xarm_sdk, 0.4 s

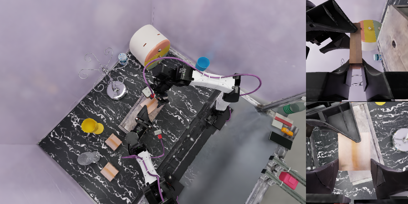R 345 -33 253, 15 76 -63, 98 -20 -2, 73. L 355 20 239, 10 -99 0, 0 0 -100, 21. Camera 207 161 1056, 16 -23 -96, -79 -62 1
right.set_servo_cartesian([344.7, -33.5, 252.8, -178.1, -50.9, 76.7])
right.set_gripper_position(679)
left.set_servo_cartesian([354.9, 19.6, 239.5, -90.2, 0.2, -174.0])
left.set_gripper_position(194)

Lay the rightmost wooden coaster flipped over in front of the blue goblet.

right.set_servo_cartesian([345.2, -34.2, 252.9, -178.7, -50.6, 76.7])
right.set_gripper_position(305)
left.set_servo_cartesian([354.3, 19.0, 239.5, -90.2, 0.2, -174.5])
left.set_gripper_position(560)
